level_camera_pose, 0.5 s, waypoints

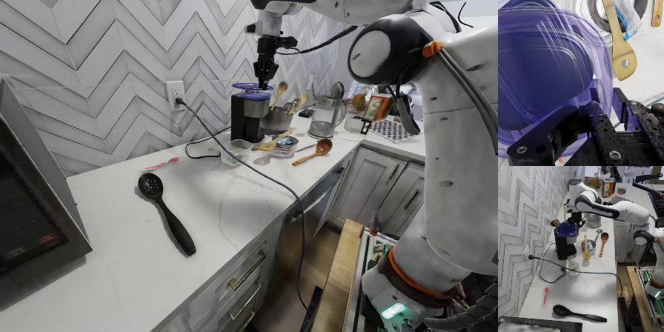R 65 101 794, -1 100 -1, 56 -1 -83, 21. Camera 408, 3 53 85, 100 -6 0
R516525449499600499556499417021

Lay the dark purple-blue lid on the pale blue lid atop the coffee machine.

R516530453500600500555500416000
